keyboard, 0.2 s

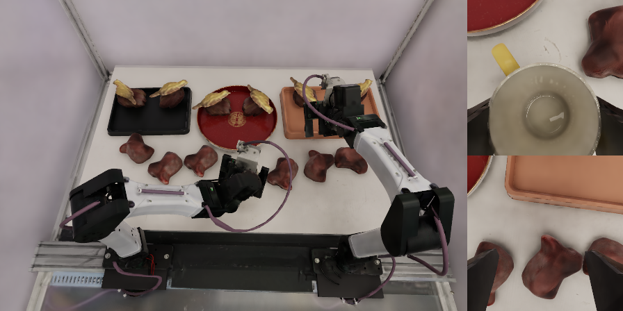R 263 767 544, -10 71 70, 99 0 15, 87. L 33 830 410, 31 48 82, 94 0 -35, 80. Camera 939, -1 87 50, 100 1 0

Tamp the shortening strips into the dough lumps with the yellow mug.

L> f8 s1 x40
